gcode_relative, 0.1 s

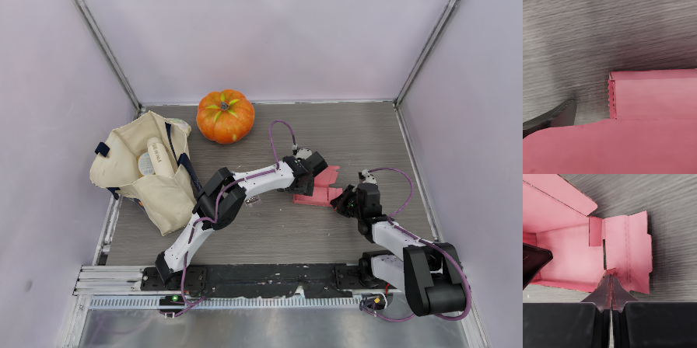R 256 -233 23, 74 23 -63, -16 -85 -49, 0. L 309 -94 20, 46 -5 -89, -16 -99 -3, 70. Camera -168 12 962, 50 1 -87, -1 -100 -2

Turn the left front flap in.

T1 G91 G1 X1.9 Y-0.3 Z0.3 A-0.2 B-0.1 C1.4 S0.0
T2 G91 G1 X0.0 Y0.0 Z0.0 A0.0 B0.0 C0.0 S70.2
